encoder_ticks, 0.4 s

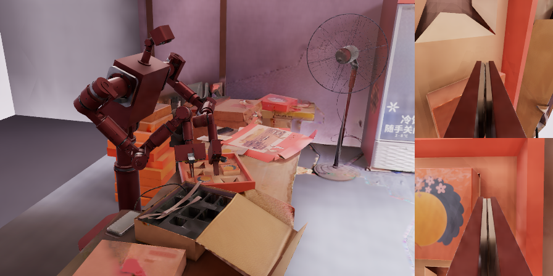R joints 152 -104 -114 -91 -24 125 73, 368 -202 83, 23 -33 -91, -87 -49 -4, 0. L joints 6 104 -2 -62 -47 43 -113, 464 -135 79, 31 -61 -73, 37 -63 68, 0. Camera 977 -1679 846, -32 88 -34, 94 34 0
3774,859,756,1017,1772,3475,2880,0,2116,3229,2027,1338,1514,2539,761,0

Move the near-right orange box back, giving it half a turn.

3774,859,756,1017,1772,3475,2880,0,2108,3233,2047,1350,1501,2522,752,0
